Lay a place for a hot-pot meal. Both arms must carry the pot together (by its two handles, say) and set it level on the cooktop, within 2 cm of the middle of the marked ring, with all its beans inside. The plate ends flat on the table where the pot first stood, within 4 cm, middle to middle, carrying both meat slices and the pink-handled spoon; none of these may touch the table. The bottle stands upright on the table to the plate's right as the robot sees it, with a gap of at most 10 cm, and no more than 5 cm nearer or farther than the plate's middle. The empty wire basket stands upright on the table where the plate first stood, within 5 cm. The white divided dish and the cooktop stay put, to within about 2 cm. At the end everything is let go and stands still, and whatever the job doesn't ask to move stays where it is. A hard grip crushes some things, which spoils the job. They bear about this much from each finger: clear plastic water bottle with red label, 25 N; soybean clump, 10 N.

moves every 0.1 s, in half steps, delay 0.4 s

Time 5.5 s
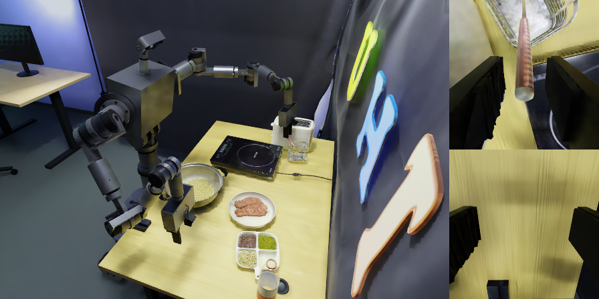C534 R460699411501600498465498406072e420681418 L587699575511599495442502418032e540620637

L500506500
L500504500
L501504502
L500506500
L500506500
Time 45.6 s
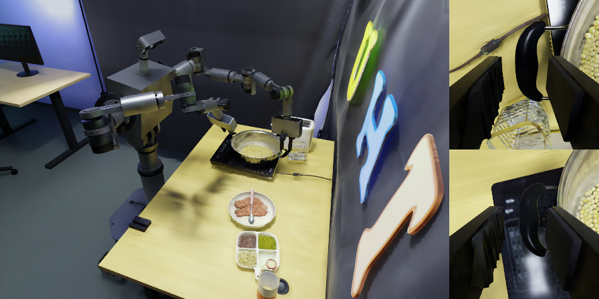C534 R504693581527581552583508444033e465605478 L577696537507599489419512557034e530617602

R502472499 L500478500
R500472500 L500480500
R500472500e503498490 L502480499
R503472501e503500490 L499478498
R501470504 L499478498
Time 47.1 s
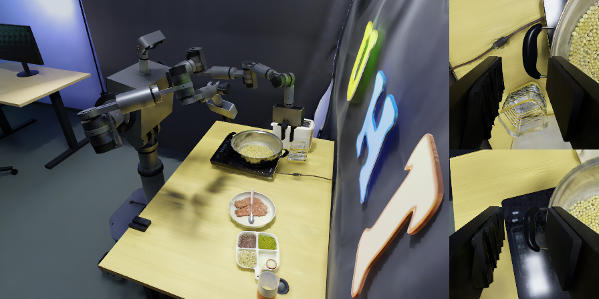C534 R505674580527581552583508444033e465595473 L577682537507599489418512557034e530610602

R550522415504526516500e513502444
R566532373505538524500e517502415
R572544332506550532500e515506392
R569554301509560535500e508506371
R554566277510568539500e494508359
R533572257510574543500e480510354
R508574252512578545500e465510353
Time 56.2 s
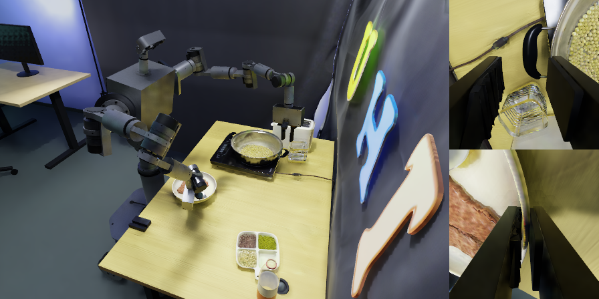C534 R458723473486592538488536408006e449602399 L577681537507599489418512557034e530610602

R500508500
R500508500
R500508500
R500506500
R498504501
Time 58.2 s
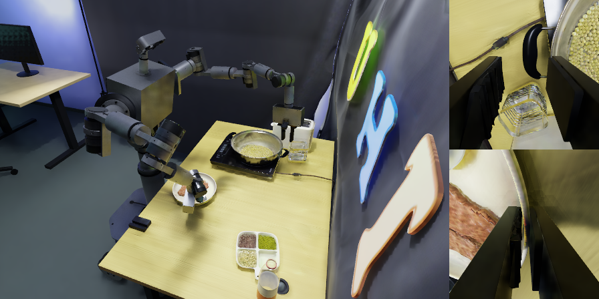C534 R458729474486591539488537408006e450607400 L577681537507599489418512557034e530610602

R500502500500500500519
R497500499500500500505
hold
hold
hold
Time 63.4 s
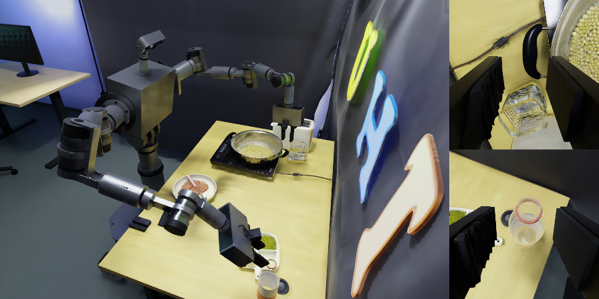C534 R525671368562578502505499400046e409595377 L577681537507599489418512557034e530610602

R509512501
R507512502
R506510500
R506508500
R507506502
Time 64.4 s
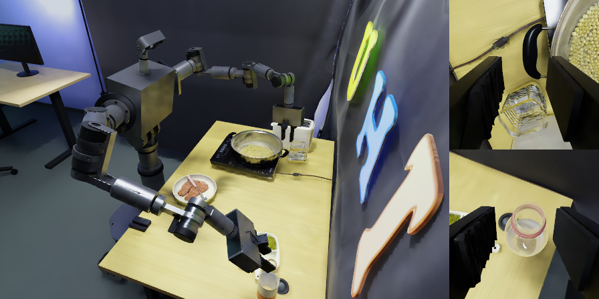C534 R530677368562578502505499400046e415597378 L577681537507599489418512557034e530610602

R503504501
R502504499
R502504499
R503504501
R503504501
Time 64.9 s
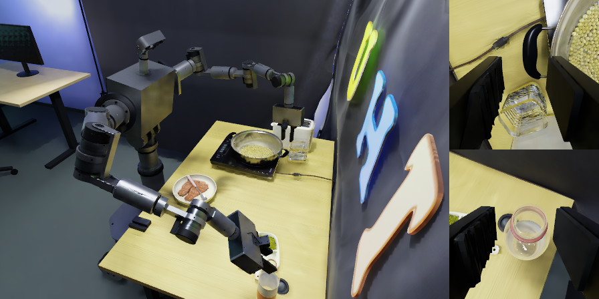C534 R531678368562578502505499400046e417598378 L577681537507599489418512557034e530610602

R504504500
R504504500
R503504501
R502504499
R502504499
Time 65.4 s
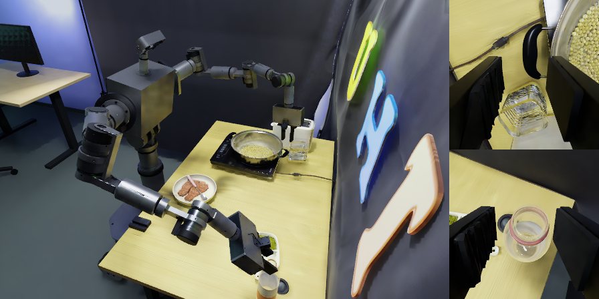C534 R532679368562578502505499400046e418598379 L577681537507599489418512557034e530610602

hold
hold
hold
hold
hold
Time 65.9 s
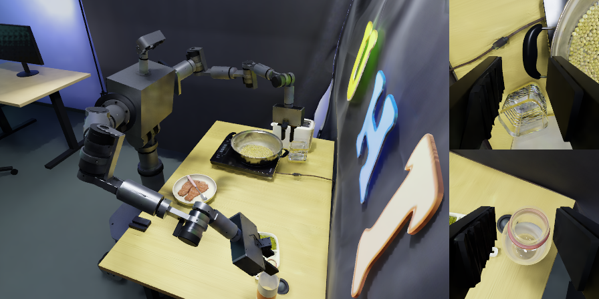C534 R532680368562578502505499400046e419599379 L577681537507599489418512557034e530610602

R501500502500500500495
R501500502500500500495
R500500500500500500495
R500500500501500502495
R500500500501500502495
R502500499500500500495
R500500500500500500495
R500500500500500500495
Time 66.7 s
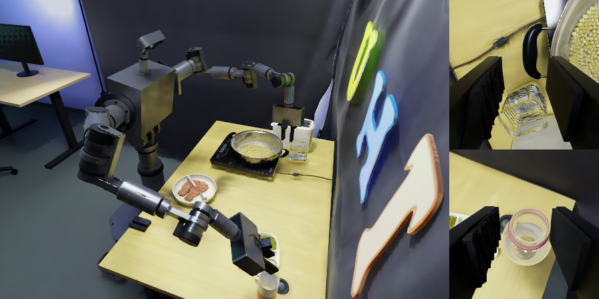C534 R532680368562578502505499400040e419599379 L577681537507599489418512557034e530610602

R500500500500500500495
R500500500500500500495
R500500500500500500495
R500500500500500500495
R500500500500500500495
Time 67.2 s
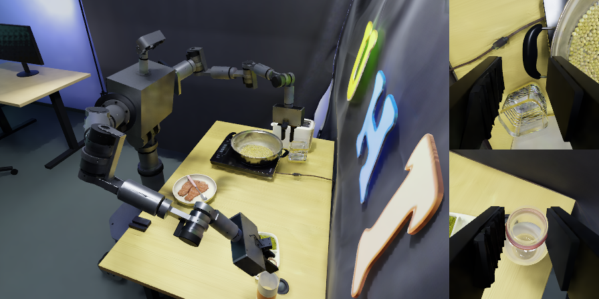C534 R532680368562579502505499400031e419599379 L577681537507599489418512557034e530610602

R500500500500500500495
R500488500500500500508
R500476500
R502482499
R502482499
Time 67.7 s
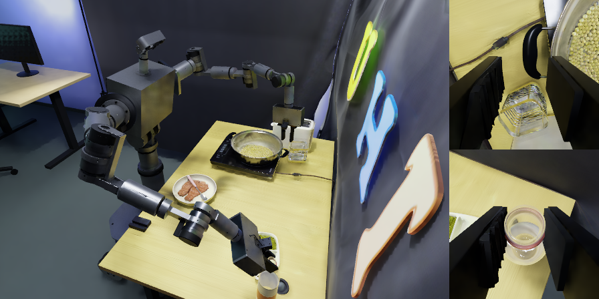C534 R532680368562579502505499400028e419599379 L577681537507599489418512557034e530610602

R500476500
R500472500
R500472500
R502480499
R503492501
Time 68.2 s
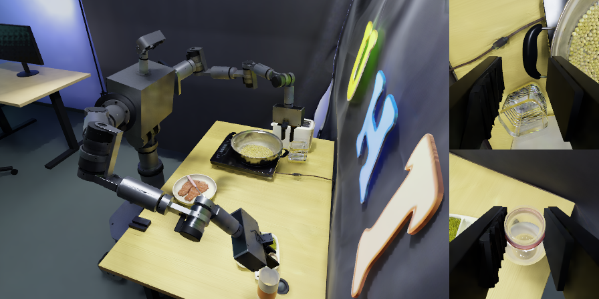C534 R533676368562579503506499400028e418598379 L577681537507599489418512557034e530610602

hold
hold
hold
R496498506500498500500e496498500
R487492522498490501500e489490498
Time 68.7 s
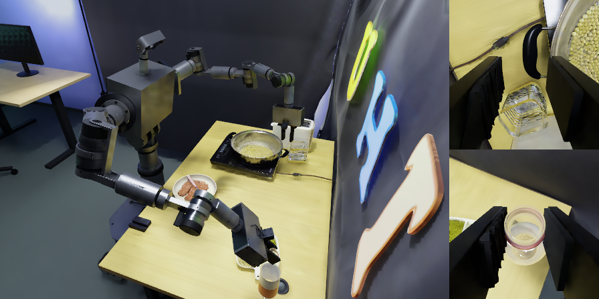C534 R533671368562578503506499400028e417596379 L577681537507599489418512557034e530610602

R474486546497478503500e480482497
R459480567495470504500e468478495
R441478582493464505500e457476493
R422480600494456507500e449476494
R408484607496450506500e441480492
R391490615498446505500e436490490
R377498623500444504500e432500489
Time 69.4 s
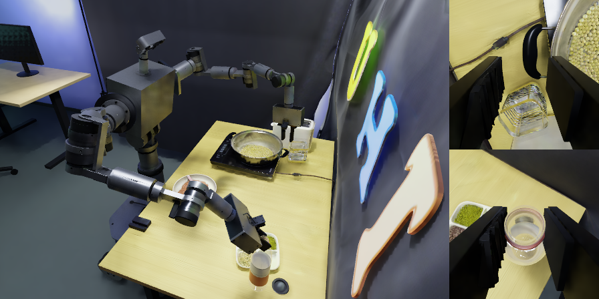C534 R525668380558581512524497403028e412593378 L577681537507599489418512557034e530610602

R370502625503442503500e432510489
R363506630505442502500e436520490
R364506628508442499500e441528490
R367508618509442497500e452534490
R375508606509448497500e460536491
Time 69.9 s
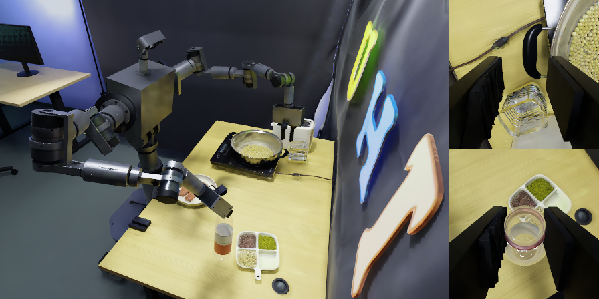C534 R495667411540585535569497427028e396590376 L577681537507599489418512557034e530610602

R387506593509454497500e472530493
R403506572507460497500e480530492
R432500553506470498500e489524493
R464498530503484497500e496516495
R489498511501494497500e495512498
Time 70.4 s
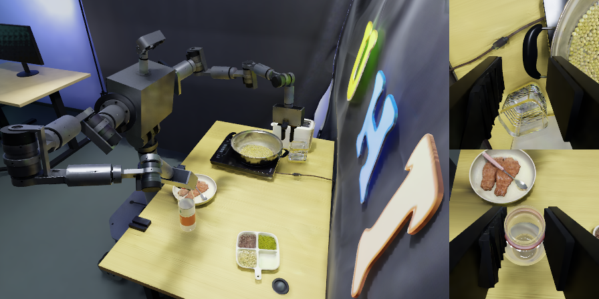C534 R458670443516581556596500473028e382597374 L577681537507599489418512557034e530610602

hold
hold
hold
hold
R500508500
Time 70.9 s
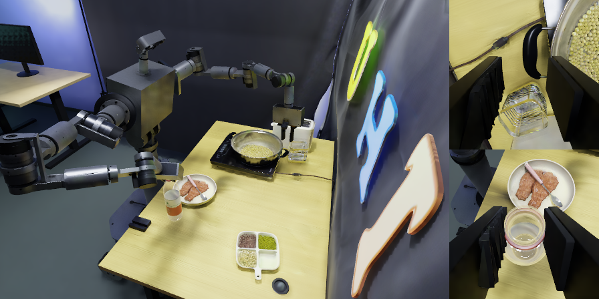C534 R444671453505579562600500491028e379602373 L577681537507599489418512557034e530610602

R500516500
R499518498
R497514499
R497512499
R500512500
R497512499
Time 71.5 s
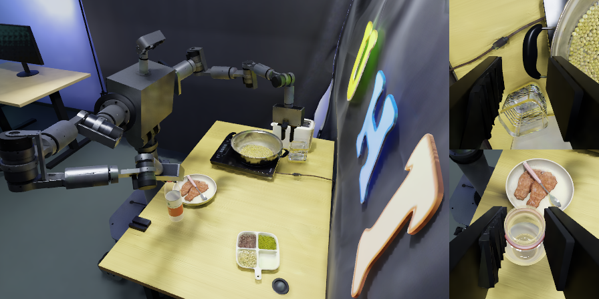C534 R445672453506578562600499492028e380600373 L577681537507599489418512557034e530610602

R497510499
R500508500
R498508501
R498508501
R500506500
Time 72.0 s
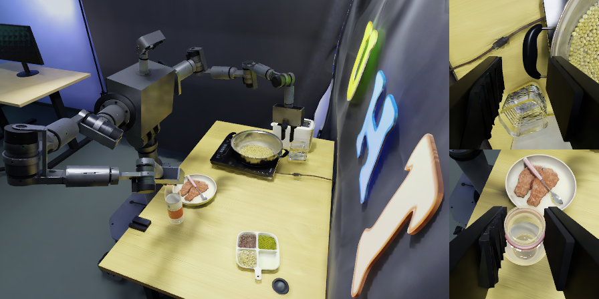C534 R445675453506578562600499492028e381596374 L577681537507599489418512557034e530610602

R499506498
R499506498
R500504500
R498504501
R498506501
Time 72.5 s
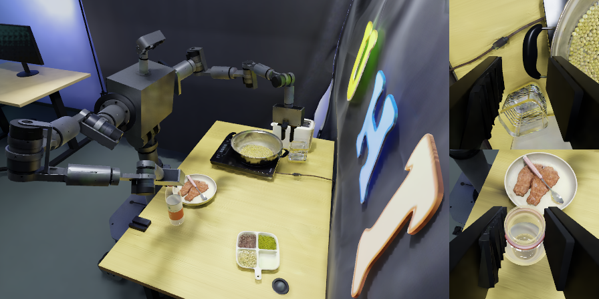C534 R445677453506578562600499492028e383594374 L577681537507599489418512557034e530610602

R500506500
R500504500
R500504500
R500506500
R499506498
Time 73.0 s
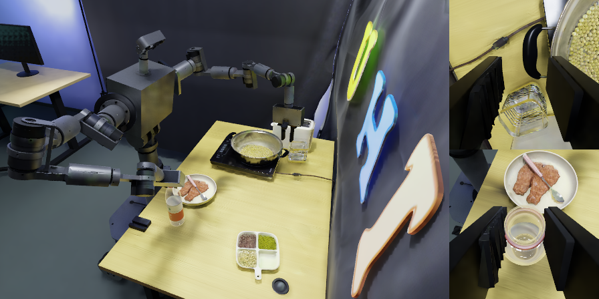C534 R445679453506578562600499491028e384592374 L577681537507599489418512557034e530610602

R497504499
hold
hold
hold
hold
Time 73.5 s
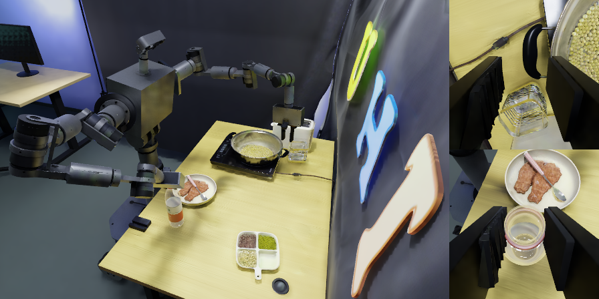C534 R445680453506579562600499492028e385591375 L577681537507599489418512557034e530610602

hold
R500502500500500500524
R500502500500500500524
R500500500500500500505
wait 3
R499492492
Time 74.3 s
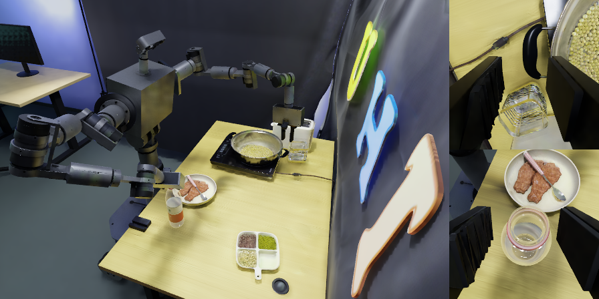C534 R445680453506579562600499491052e385591374 L577681537507599489418512557034e530610602

R499482485
R501476485
R505482490
R507480495
R502476493
R502474493
R502472495
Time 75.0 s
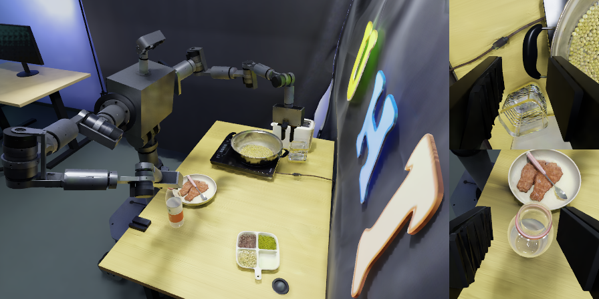C534 R444677450505579562600500492052e380599373 L577681537507599489418512557034e530610602

R502472495
R502472495
R502480495
R502492499
hold
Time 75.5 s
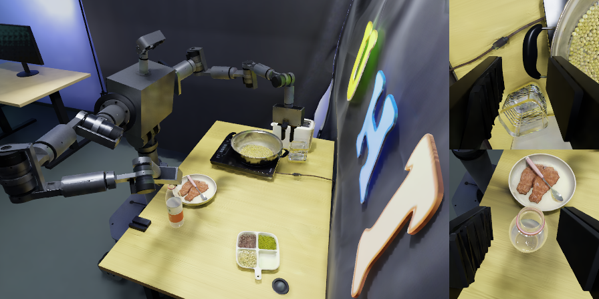C534 R444671449505579562600500492052e376608372 L577681537507599489418512557034e530610602

hold
hold
Le499500498
L503500501500496500500e499500498
L507500502501492497500e500500500
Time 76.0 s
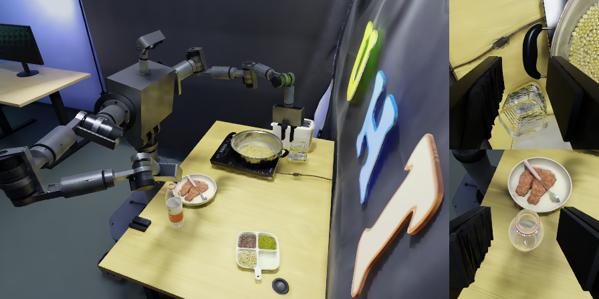C534 R444667448506579562600499492052e376611373 L577681537507599489418512557034e530610602

L510500503501490497500e501498502
L510502505500486496500e502498506
L513502506500482494500e505498509
L516500509500480496500e503498507
L517500511502478493500e501498504
L518502508499476492500e503496509
L519502510499474492500e503496507
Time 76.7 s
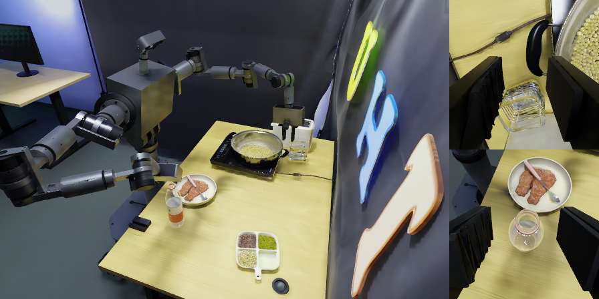C534 R444667448506579562600499492052e376611373 L578682537510599490414514549034e530609603

L519500512499470492500e503496507
L521500511498470490500e503496507
L521502511497470491500e503496509
L522502513494466489500e504496511
L523502515494466489500e504494511
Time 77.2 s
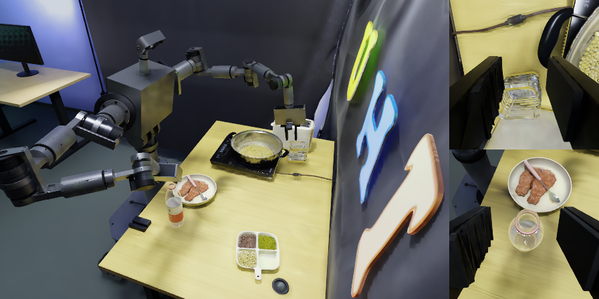C534 R444667448506579562600499492052e376611373 L583682540519598493406520527034e532608605

L522502513494466489500e503494509
L521502511493466488500e503496509
L519504512491466488500e505496513
L518506515489466489500e506494515
L516506513488466490500e506494515
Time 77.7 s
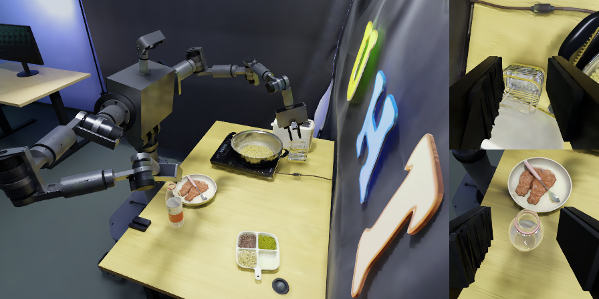C534 R444667448506579562600499492052e376611373 L589682543529596496404529499034e533607607

L516506513488466490500e506496515
L514508514486466490500e506496515
L511508513484466491500e506494515
L509510512484468491500e506496515
L509510512484470491500e505496513
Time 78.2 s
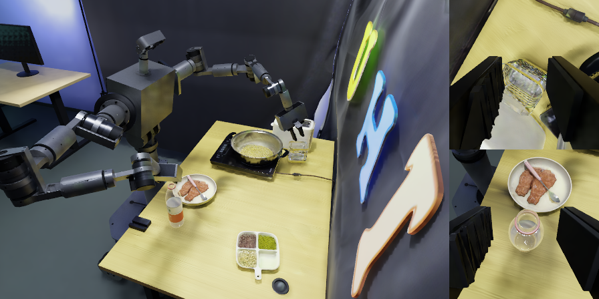C534 R444667448506579562600499492052e376611373 L594684546541591499416537462034e534606611

L505512513485470493500e505496513
L505512513483470494500e505496513
L502514512483472494500e503496514
L501514515483472496500e503496514
L499516513482474496500e503496514
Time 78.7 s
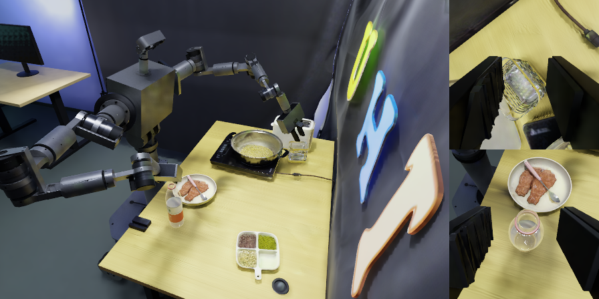C534 R444667448506578562600499492052e376611373 L597686549549587499436535432034e535605615

L498516511483476496500e503496514
L498516511484476497500e503498509
L495514510484478497500e502496512
L493514511485480499500e502496512
L493514511485480501500e502498510
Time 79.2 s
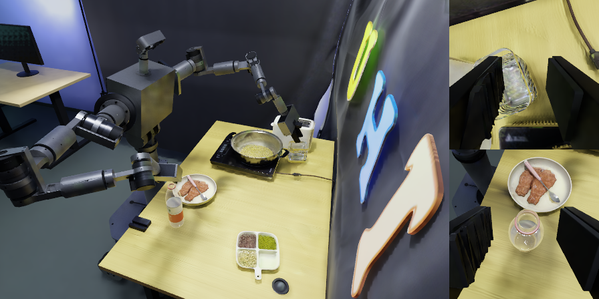C534 R444667448506578562600499492052e376611373 L597690552553584498458524412034e536604618

L495514510487482500500e501498508
L495512508489484500500e501498508
L495510510489486500500e501498508
L494510507489488500500e501498508
L496510508494490500500e501500504
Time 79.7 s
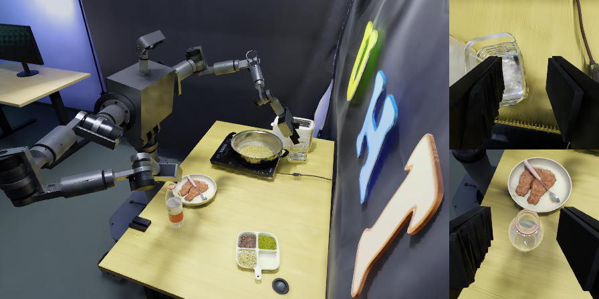C534 R444667448506578562600499492052e376611373 L595694554555584496477511403034e537603621

L498508505494492502500e501500502
L497504503496494500500e501500504
Le501500502
Le500500500
hold
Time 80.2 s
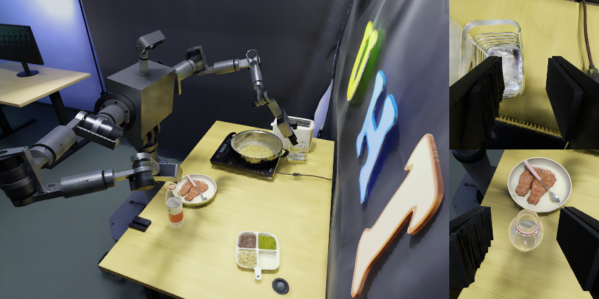C534 R444667448506579562600499492052e376611373 L594697556555583495488502401034e537603623

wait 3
L507510502498498501500
L513520501
L513518501
L513520501
L513520501502498499500
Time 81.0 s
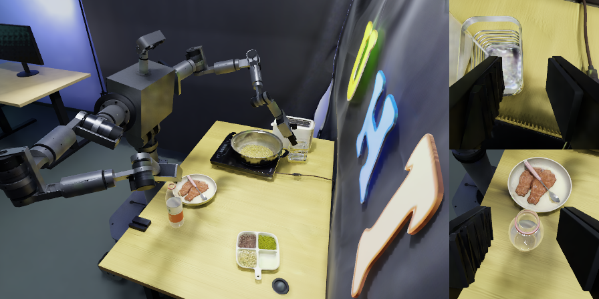C534 R444667448506579562600499492052e376611373 L594697556555583494490500401034e537603623

L514520503
L511520502
L511518502
L509516501501498502500
L506510500
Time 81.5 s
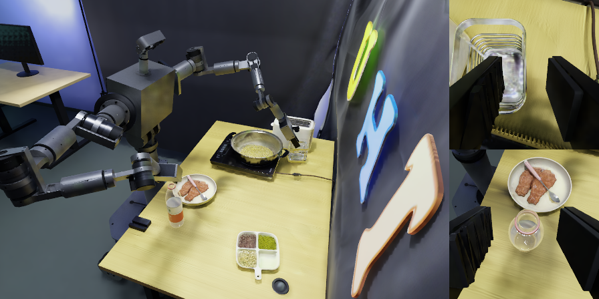C534 R444667448506579562600499492052e376611373 L598702556556583495492500400034e537606621

L506510500
L506512500
L507512502
L506510500
L504508500
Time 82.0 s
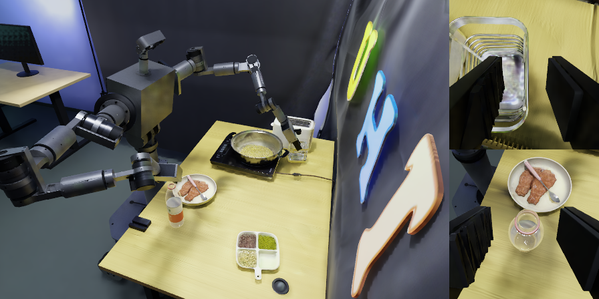C534 R444667448506579562600499492052e376611373 L600706557555583496493500400034e537609619

L504506500
L504506500
L502508499
L502506499
L504506500
